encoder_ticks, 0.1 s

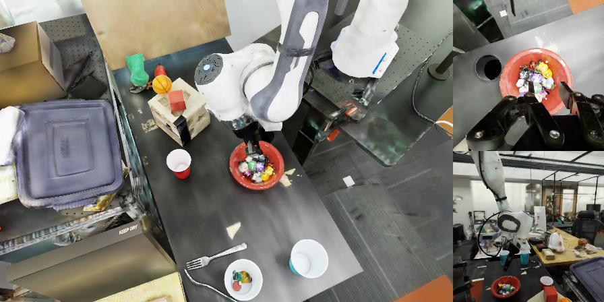R joints -9 30 3 -134 19 144 15, 415 -5 172, -28 25 -93, 64 77 2, 40. Camera 766 242 945, -31 -34 -89, -74 68 0
1948,2384,2080,519,2262,3690,2223,40

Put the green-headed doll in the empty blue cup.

1925,2476,2078,591,2275,3694,2208,40
